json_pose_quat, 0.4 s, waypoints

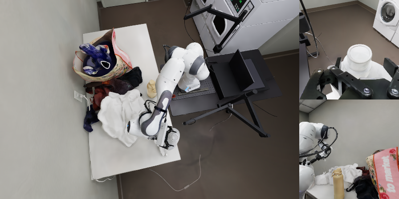R 293 499 270, -80 37 -47, 43 90 -3, 88. Camera 465 471 1196, -6 -29 -95, -98 20 0
{"arm": {"position": [0.293, 0.499, 0.270], "rotation": [0.502, -0.198, -0.836, -0.103], "gripper": 0.088}}

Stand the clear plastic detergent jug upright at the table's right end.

{"arm": {"position": [0.285, 0.494, 0.263], "rotation": [0.487, -0.200, -0.843, -0.114]}}
